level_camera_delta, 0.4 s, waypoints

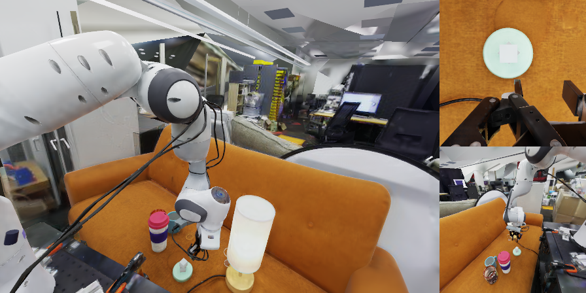R -47 677 558, -23 96 17, 60 0 80, 50. Camera 799, 2 34 94, 100 -7 0

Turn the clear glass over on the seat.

R595483558455499450522
